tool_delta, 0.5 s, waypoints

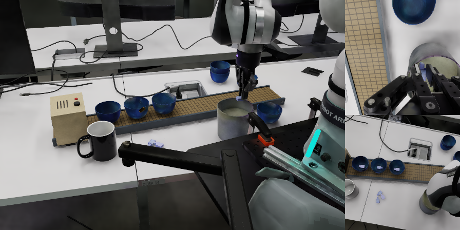R 233 538 962, 0 100 2, 22 2 -98, 16. Camera 667, 0 54 84, 100 0 0

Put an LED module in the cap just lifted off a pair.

R588493498497499493484
